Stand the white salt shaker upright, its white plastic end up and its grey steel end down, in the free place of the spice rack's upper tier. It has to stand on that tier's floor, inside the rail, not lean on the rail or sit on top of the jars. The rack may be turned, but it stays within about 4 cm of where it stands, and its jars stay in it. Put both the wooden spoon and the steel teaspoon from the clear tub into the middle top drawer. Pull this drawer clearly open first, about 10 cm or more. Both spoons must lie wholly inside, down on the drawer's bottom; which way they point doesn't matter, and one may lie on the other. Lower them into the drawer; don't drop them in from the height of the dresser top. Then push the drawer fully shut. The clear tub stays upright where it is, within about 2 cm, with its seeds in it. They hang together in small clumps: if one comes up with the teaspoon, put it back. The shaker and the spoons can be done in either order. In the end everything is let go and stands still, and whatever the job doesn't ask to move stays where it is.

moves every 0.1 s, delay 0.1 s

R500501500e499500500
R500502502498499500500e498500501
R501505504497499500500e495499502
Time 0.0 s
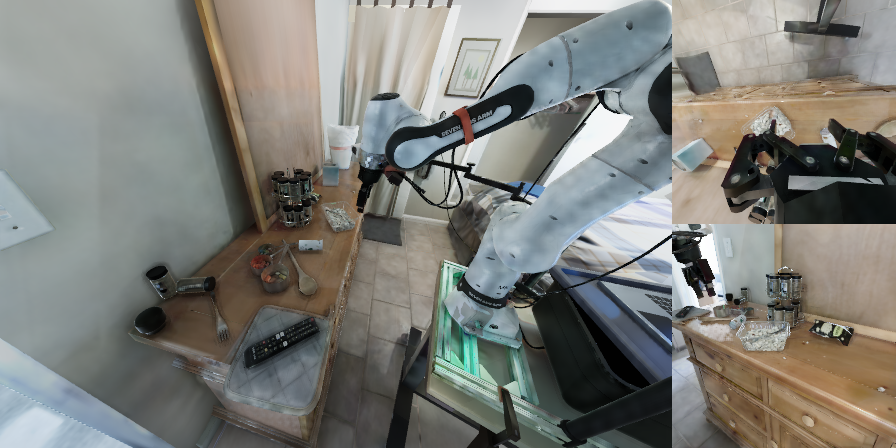C532 R529583414500597524468522408088e634487348

R501508507494498500500e492499504
R502510511492497500500e488498505
R501512515490496501500e484498508
R500514519488496502500e481497510
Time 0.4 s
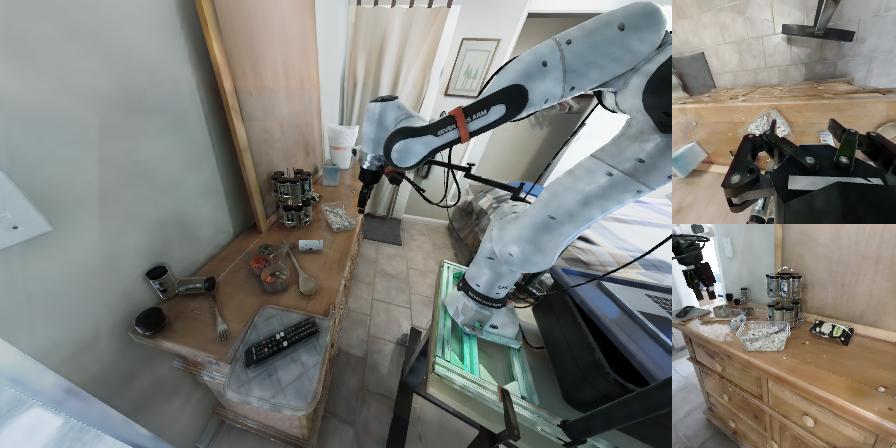C532 R531586416500598518470517406088e632487349

R499515523487495503500e478497513
R499517526487494505500e476497516
R498518530486494506500e475498519
R499519533486494508500e474499522
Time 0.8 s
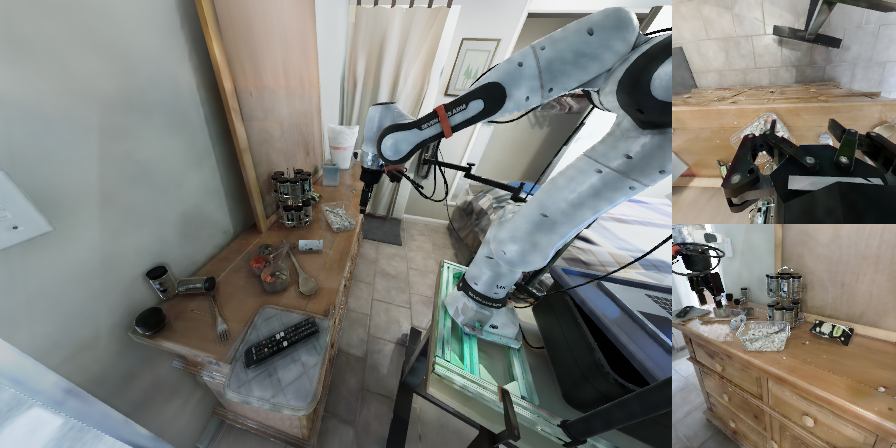C532 R532591421497600504474503403088e627486352

R499519537487494510500e474499525
R500519541488495512500e475500528
R502520544489495514500e477502531
R504520547491496516500e478503533
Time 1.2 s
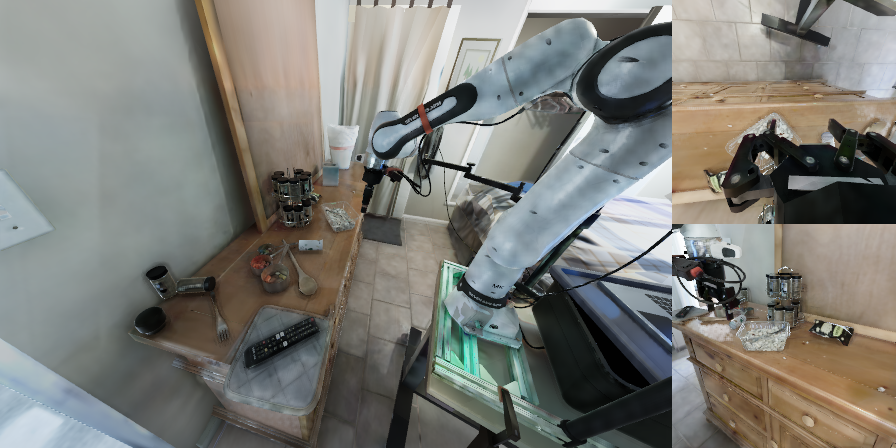C532 R534597431487599490479487403088e620486359

R507520551493496517500e480504535
R510520555495497518500e482505537
R513520558497498519500e484507538
R516520561500499519500e487508539
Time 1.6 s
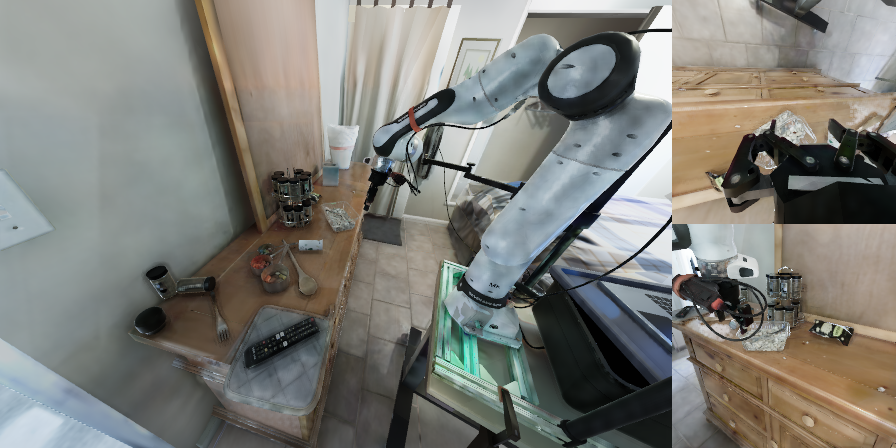C532 R538603446470594482485476404088e616487368

R520520562502500519500e490509540
R524521563505502518500e493510540
R529521563507503517500e496511539
R532521562509503516500e500512539
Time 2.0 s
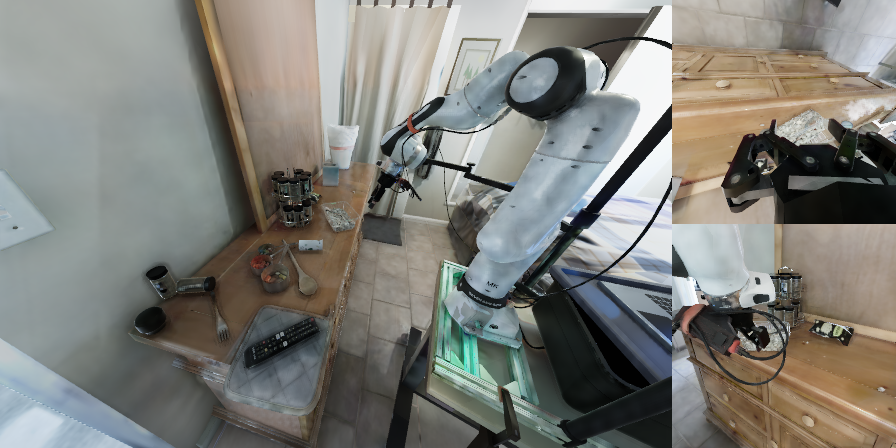C532 R546609463452587484488476404088e614489379

R534521560510504515500e502513538
R536520557511504513500e504513536
R537520554512505512500e506514534
R538520550512505510500e507513531
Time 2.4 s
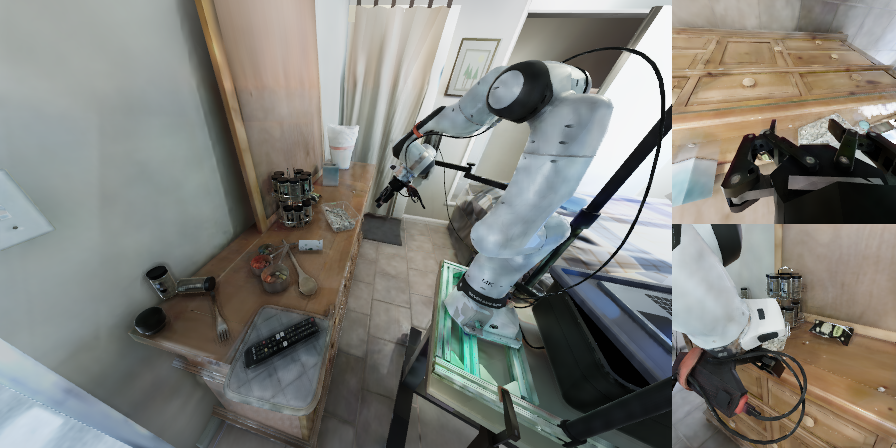C532 R558615479440580495486483402088e615493388

R539519546512506508500e508513528
R538518542512506506500e509512525
R536516537511505505500e509511522
R532513532510505503500e508510519
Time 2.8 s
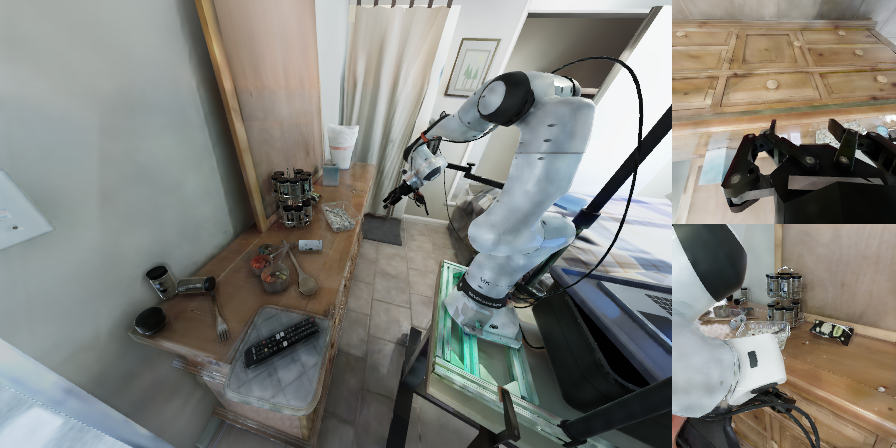C532 R569621490434575506481491402088e617496395

R527511527509504502500e507508515
R521508521507503501500e505507512
R514505516505502501500e503505508
R507503511504502501500e501503505
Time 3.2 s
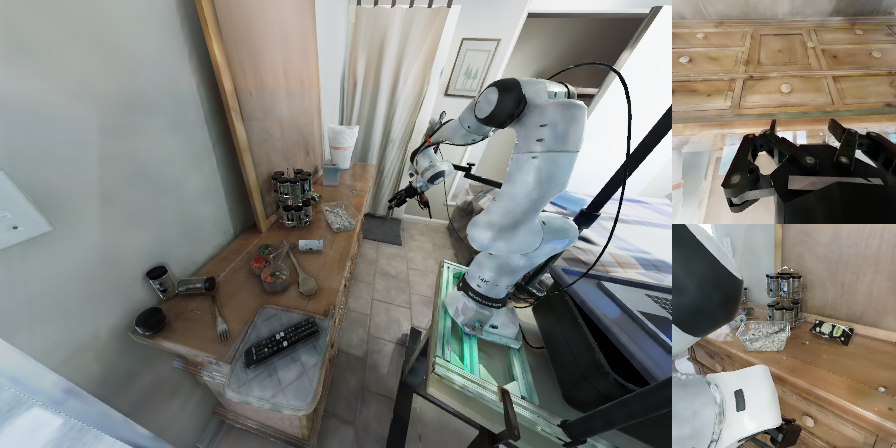C532 R578624496432573513478497403088e619498399

R503501508503501500500
R502500506
R502500506
R502500505
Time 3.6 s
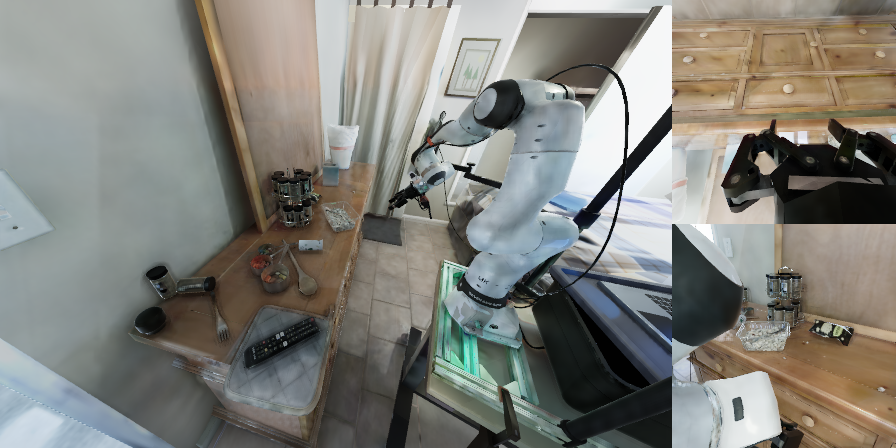C532 R578624497432572514477498403088e620498400

R502500505
R502500504
R501501503
hold
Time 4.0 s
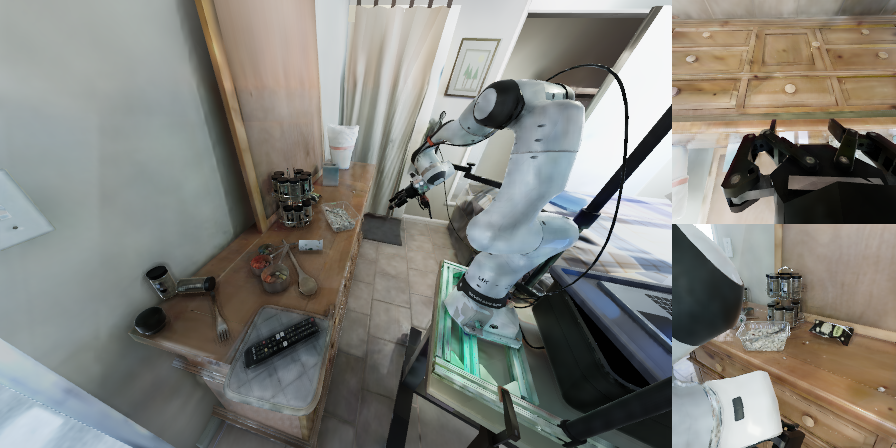C532 R578624498432572516477499403088e620498400

hold
hold
hold
hold
hold
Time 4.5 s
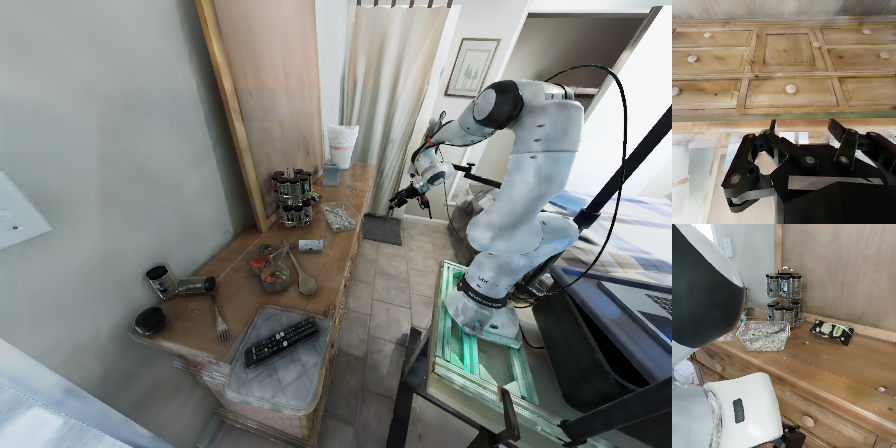C532 R578625498433572516477500403088e620499400

hold
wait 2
R492511502
R483523504
R476533505
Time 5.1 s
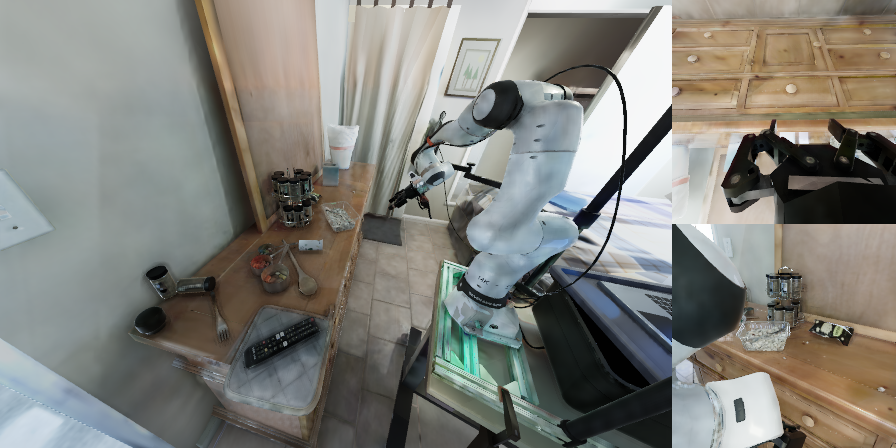C532 R578625499433572516476500403088e619499401

R471541506500499500492
R469543508500499500492
R471542510500500500494
R471541511
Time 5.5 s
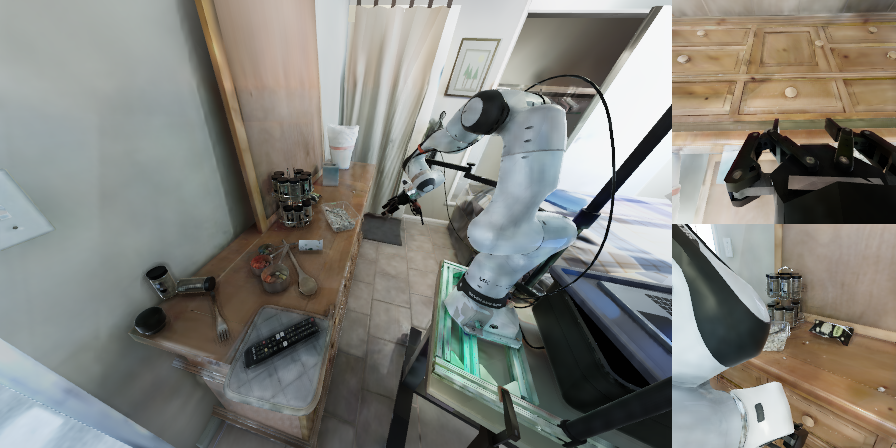C532 R569638499433572516476500403080e615505409

R471540512
R471538511
R470538512500500501492
R470539512501500501492
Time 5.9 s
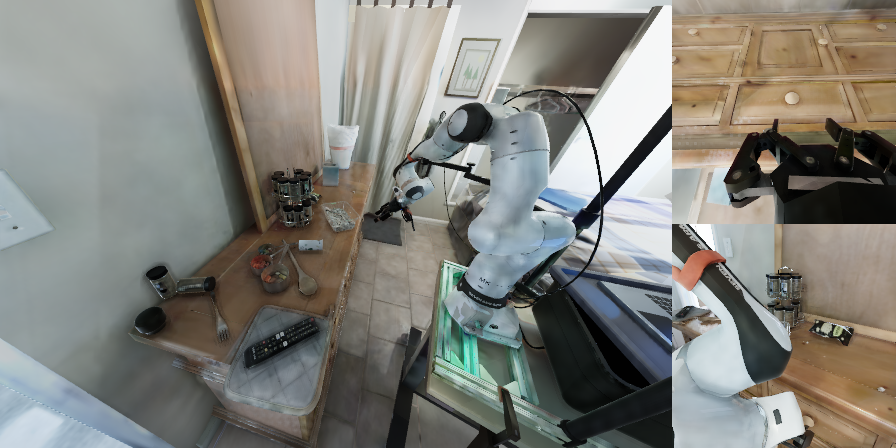C532 R561650501433573516476499403079e611513417

R471538512501500501493
R470539512
R469539512
R472535512
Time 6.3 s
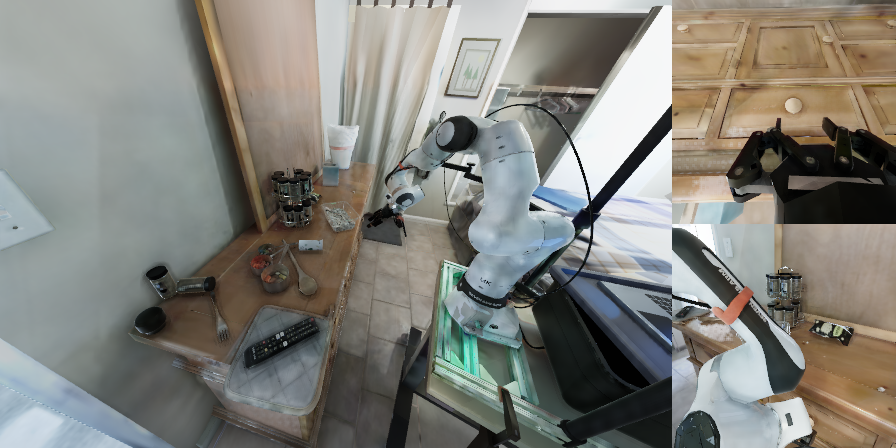C532 R552661503433573516477500403072e607522423

R474531512
R477526511
R480521511
R484515509
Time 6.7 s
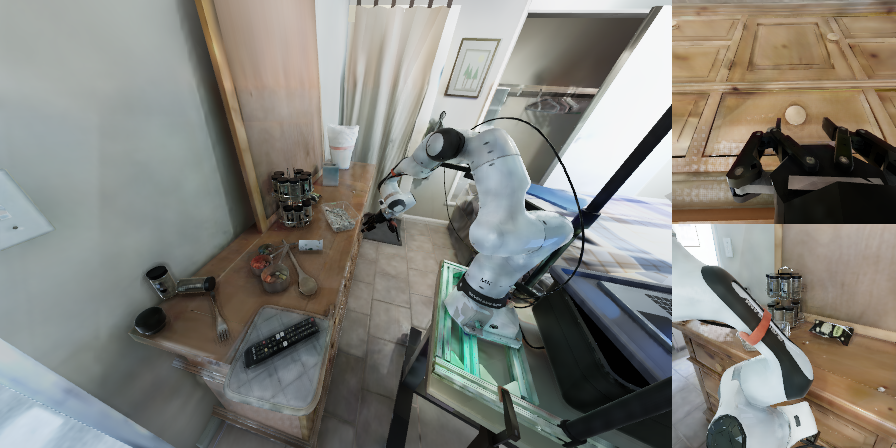C532 R546670505433573516477500403072e604531427

R486512508
R488509507
R489507506
R489506506
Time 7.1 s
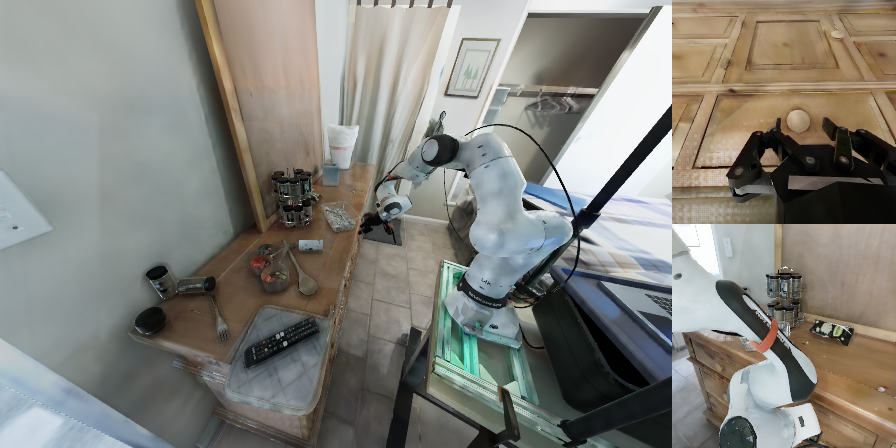C532 R543674506433573516477500403072e602535429

R489506505
R490506505
R490505504
R493503503
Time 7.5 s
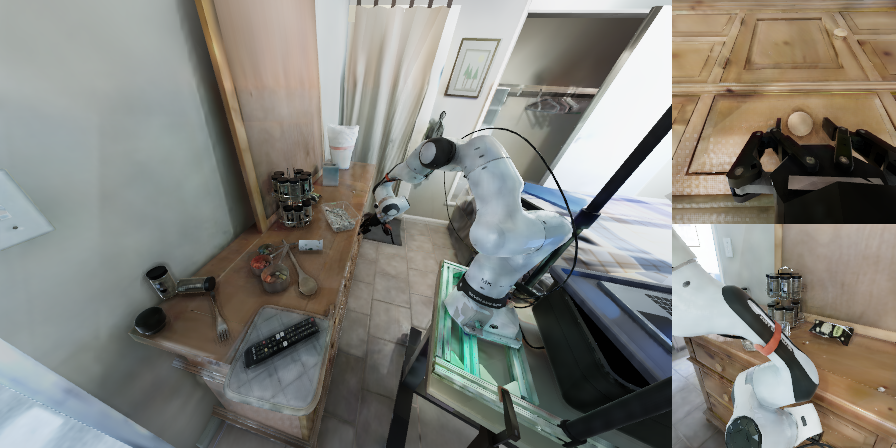C532 R541676507433573516477500403072e601537429

R495501503
R496499503
R497498502
R497498502
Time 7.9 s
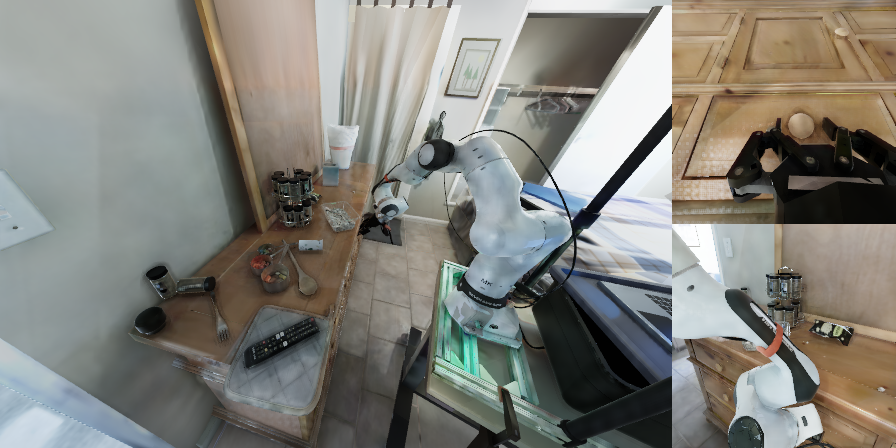C532 R540677507433573516477500403072e601538430

R497498501
R497498501
R498499501
hold
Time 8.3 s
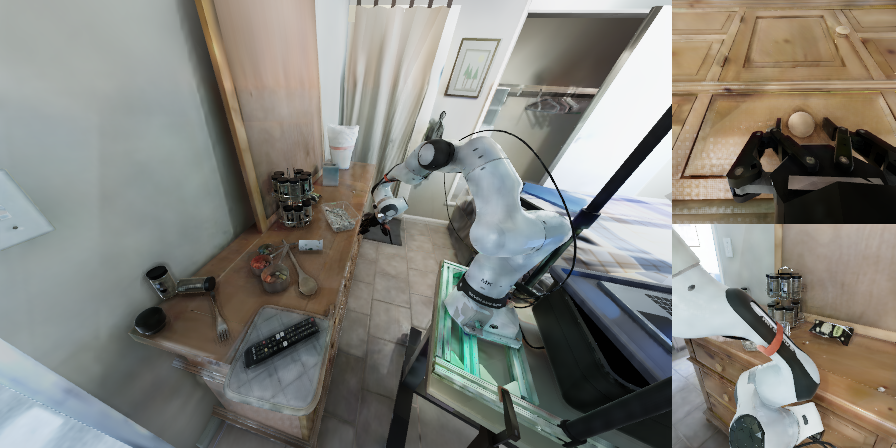C532 R539676507433572516477500403072e601538430

hold
hold
hold
hold
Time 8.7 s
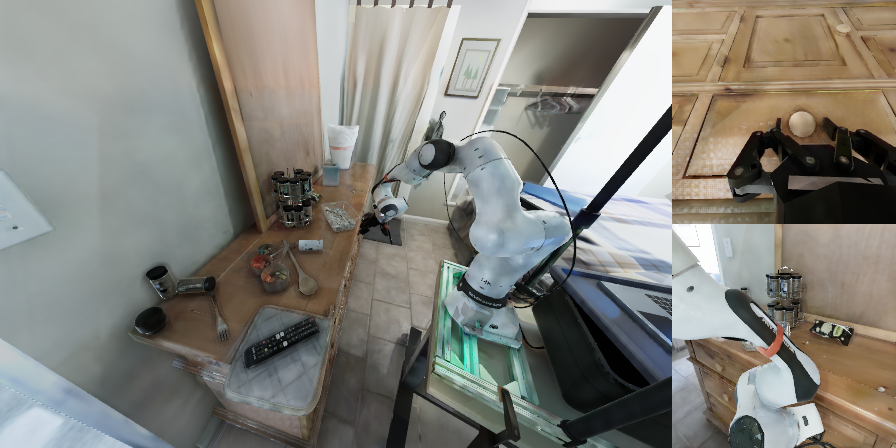C532 R540676507433572517476500403072e601539430

hold
hold
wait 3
R500500499500499500460
R500500499500499500460
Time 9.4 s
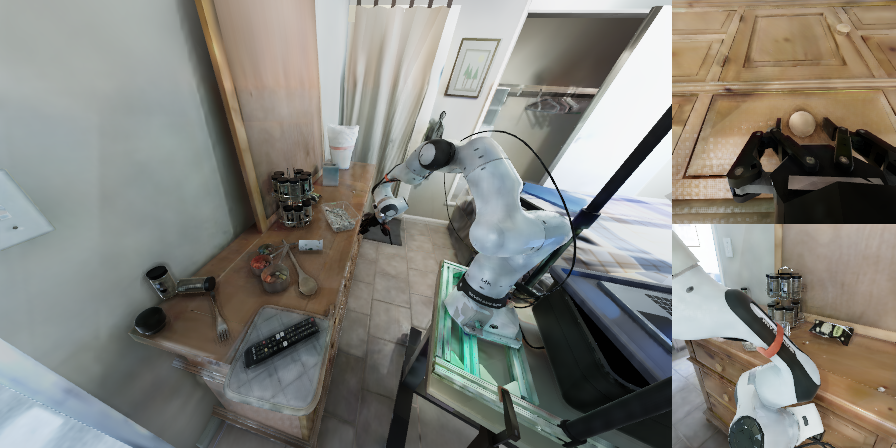C532 R539676507432572517476500403071e602539430

R500500499500499500460
R500500499500499500460
R500500499500499500460
R501500500500500500460
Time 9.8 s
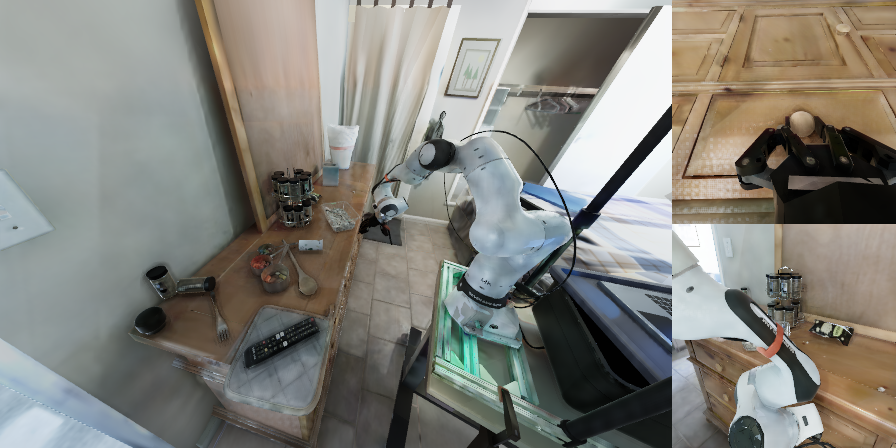C532 R539676507432572517476500403045e602539430

R501500500500500500460
R501500500500500500460
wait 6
R507500498
R514500497
R528499493
R542499490
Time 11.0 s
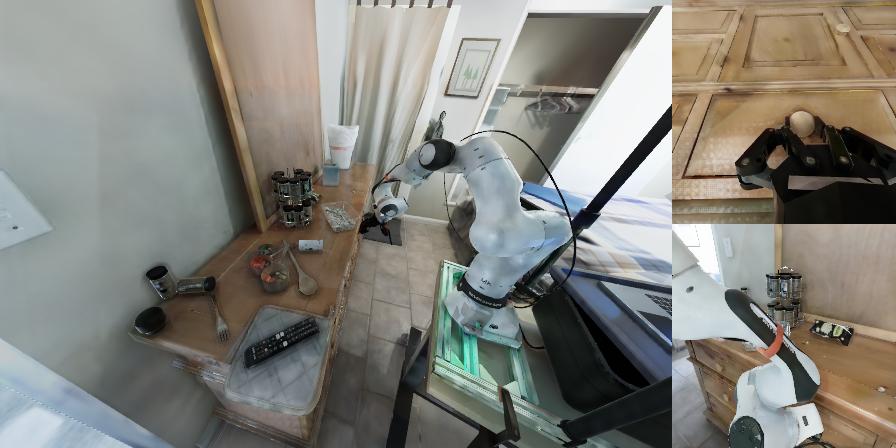C532 R540676507432572516476500403045e603538430

R544499489
R552499487
R556500487
R550500488
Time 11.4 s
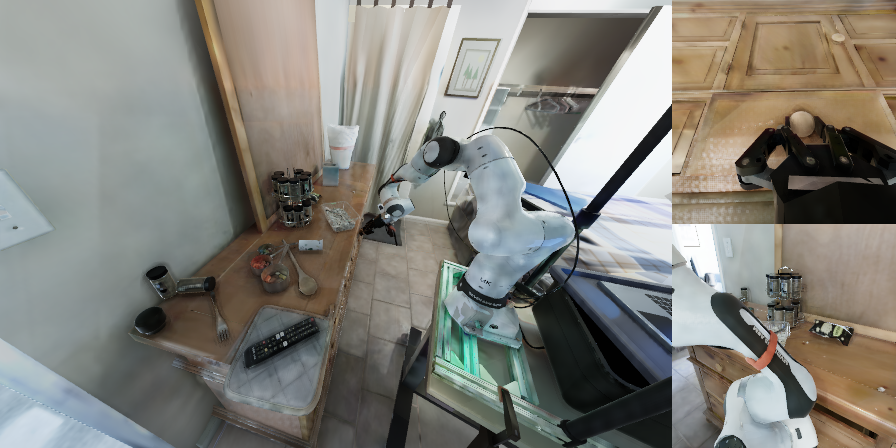C532 R550676505431571516477499403045e607536430

R553500487
R555500487
R550500488
R553500487
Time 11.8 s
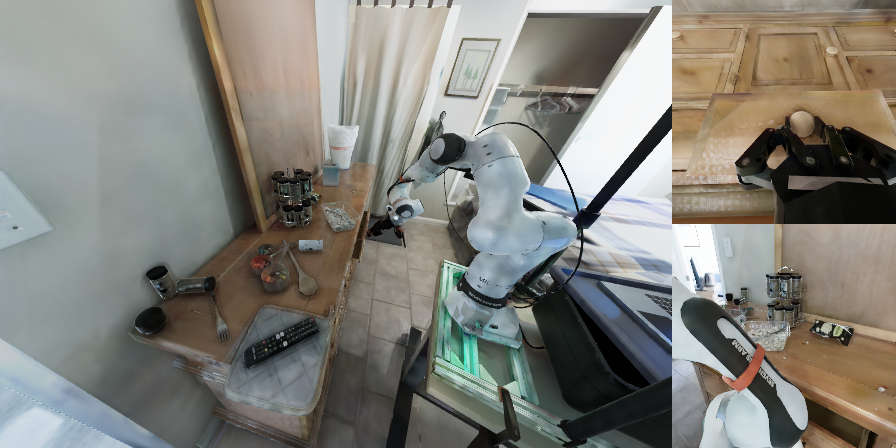C532 R561676502430570516477499403045e612533430

R555500487
R550500488
R553500487
R555500487
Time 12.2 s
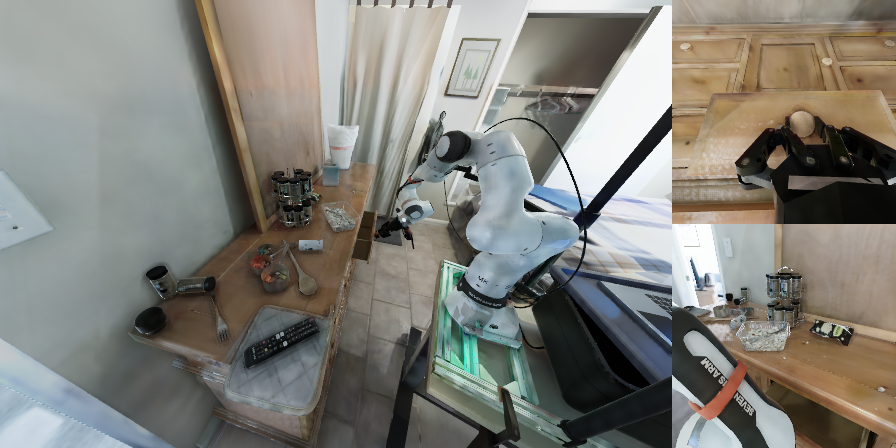C532 R573676499430570516477499403045e617531429

R549500488
R551500488
R550500488
R547500489
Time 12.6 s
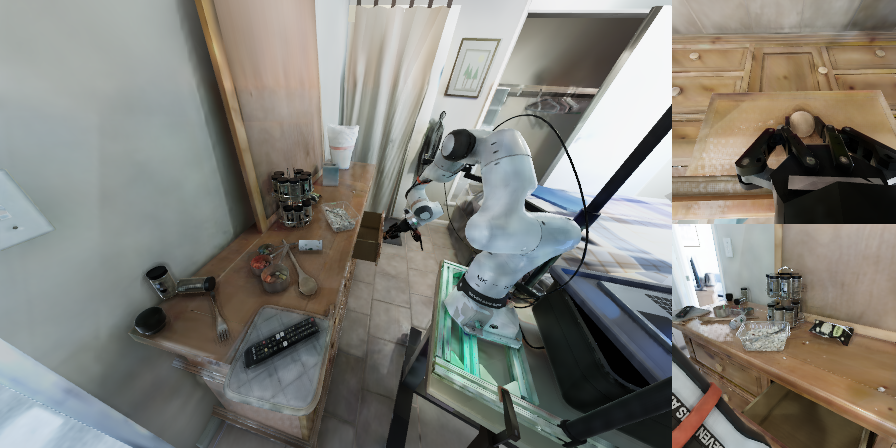C532 R585676496430570516477499403045e622529429

R537500491
R533500492
R529500493
R527500494
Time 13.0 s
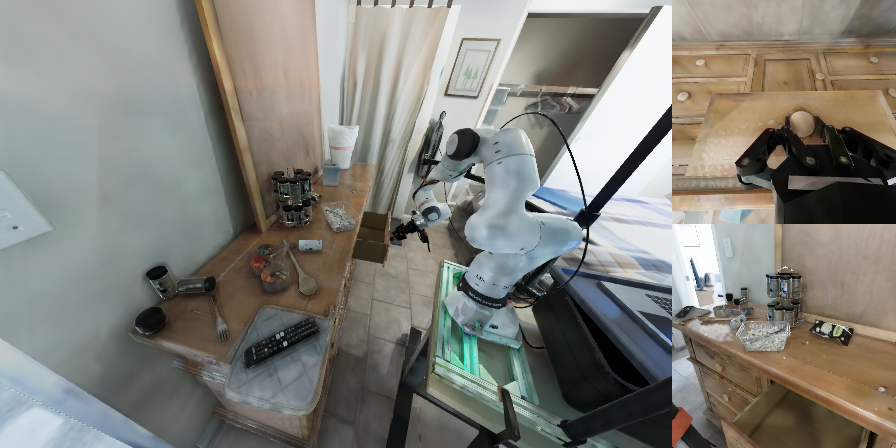C532 R593676495430570516477499403045e625528428

R526500494
R524500495
R523500495
R522500495e514496497
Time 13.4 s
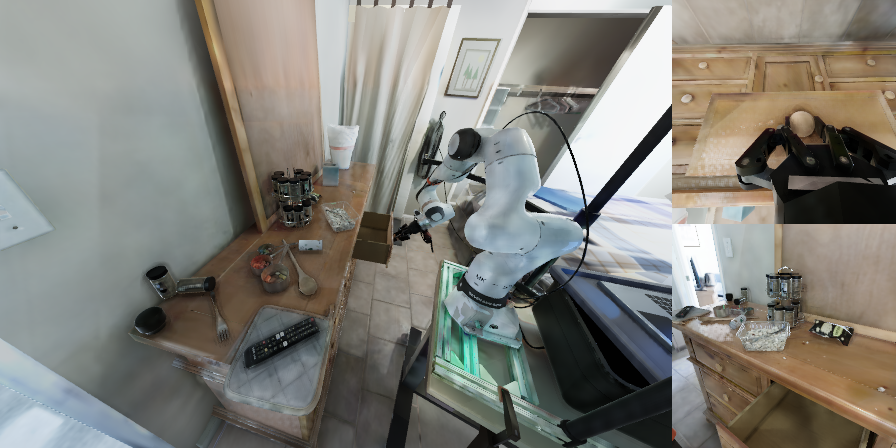C532 R596676494431570516477499403045e627528428

R522500495e514496496
R521500495
R517500496
R513500497
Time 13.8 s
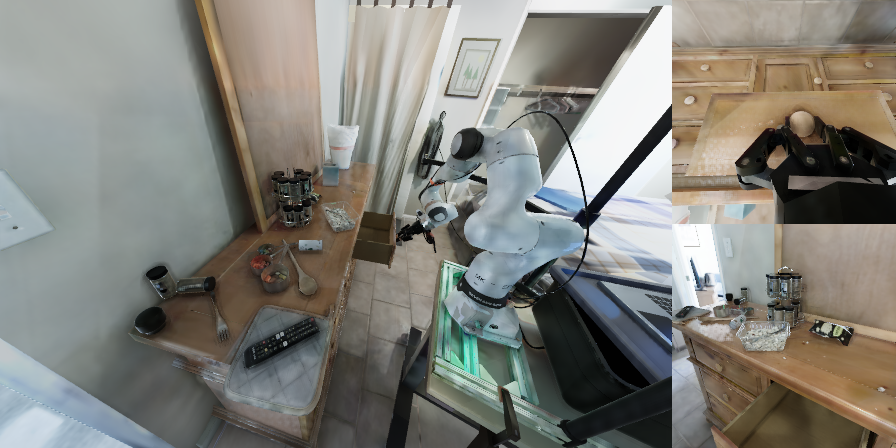C532 R600676493431570516477499403045e629527427

R510500498
R508500498
R508500499
R507500499
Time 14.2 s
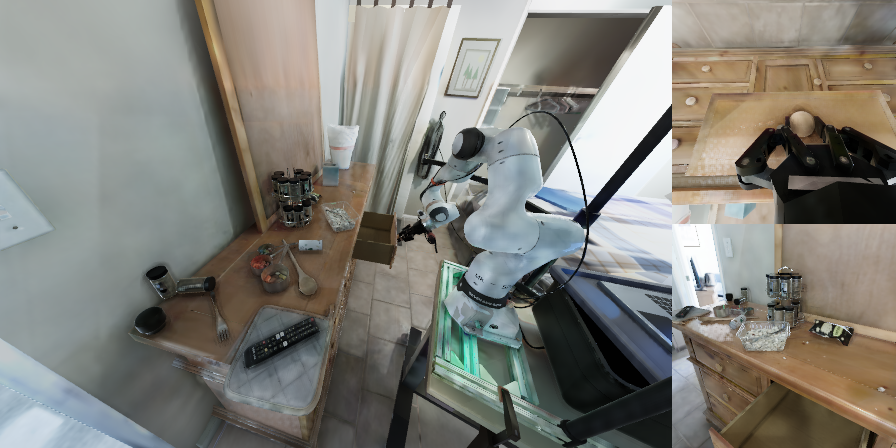C532 R601676492431571516477499403045e630527427

R505500499
R503500500
hold
hold
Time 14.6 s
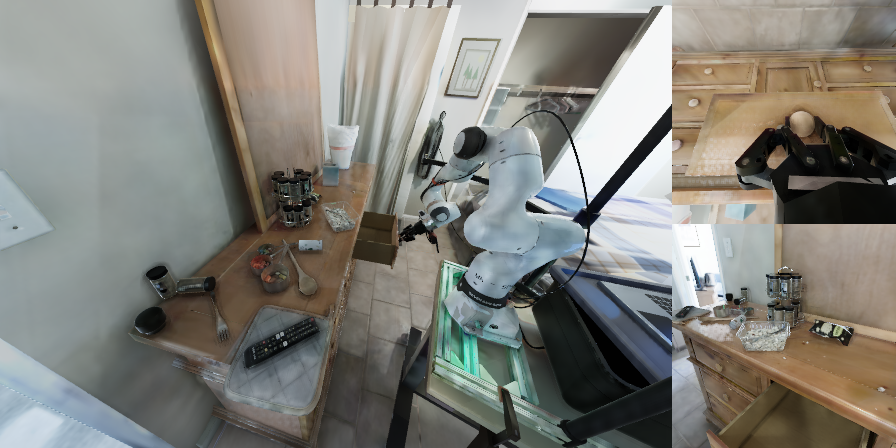C532 R603676492432572516477500403045e631527427

hold
hold
R499500501500500500521
R499500501500500500521
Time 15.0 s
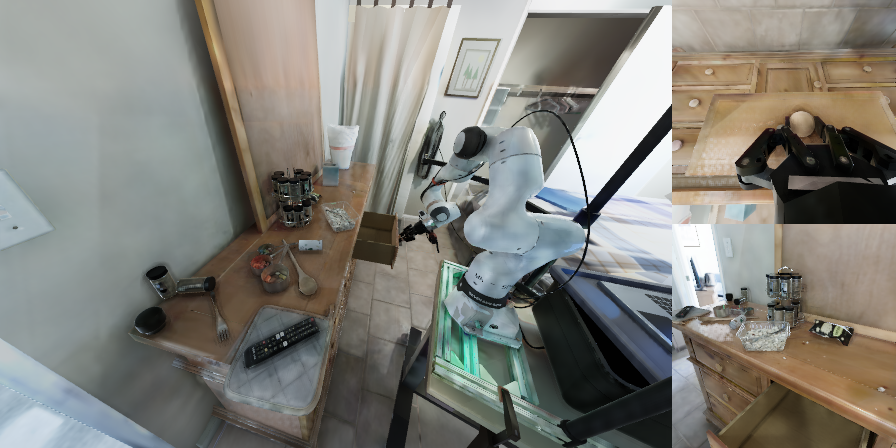C532 R603676492432572516476500403045e631527427

R499500501500500500521
R495499500500499502515
R492498499500499503507
R491498499
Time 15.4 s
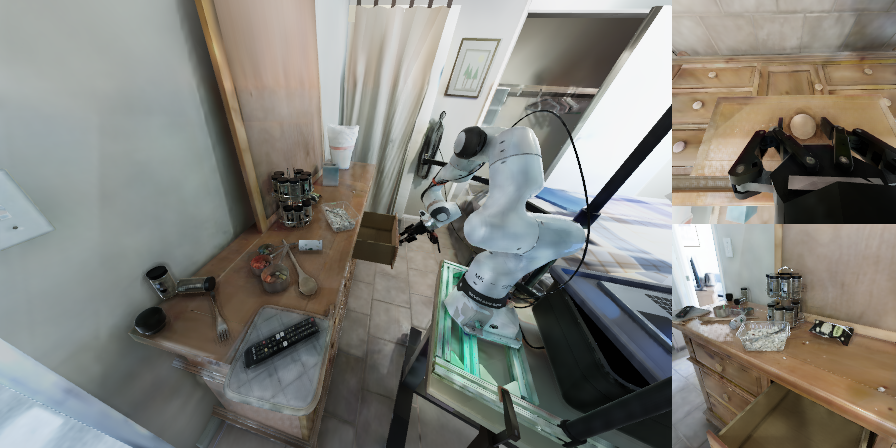C532 R605677492434573517476501403066e631527427

R492498499
R493498500
R496499500
R498500500
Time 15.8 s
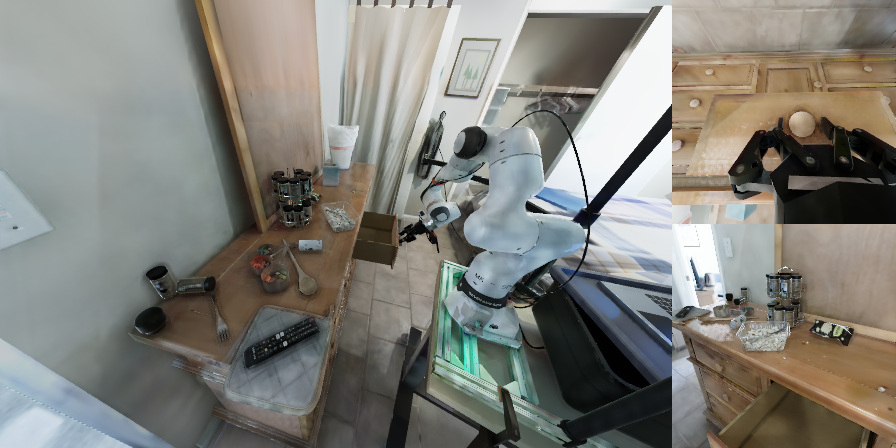C532 R603676492432572516476500403067e631527427

hold
hold
R512482497499500499500
R525463493499501498500
R520441488496503496500
